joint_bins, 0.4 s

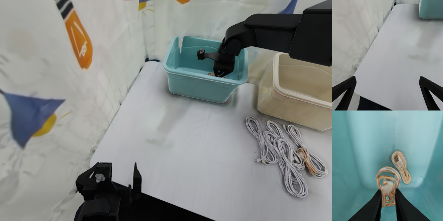R joints -76 25 104 -50 -67 43 56, 658 -198 93, 1 0 -100, 97 -25 1, 19. L joints -49 -2 -17 131 -17 15 -27, 289 162 120, 85 7 -53, 1 -99 -12, 99. Torso joints 60. Base. Camera 218 24 557, 50 0 -86, 0 -100 0

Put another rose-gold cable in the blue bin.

135 122 128 142 137 130 116 0 128 128 128 128 128 128 128 253 128 128 128 128
